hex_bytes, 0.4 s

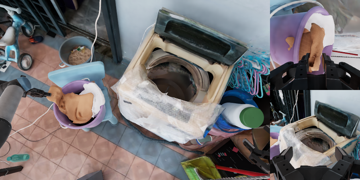R 406 589 44, -43 41 81, 88 0 47, 85. L -539 1004 310, 86 51 -4, 51 -86 -2, 25. Camera 1666, 0 95 32, 100 0 0

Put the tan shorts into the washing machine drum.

8008008008008008000047FC90D7A786482C800FEB
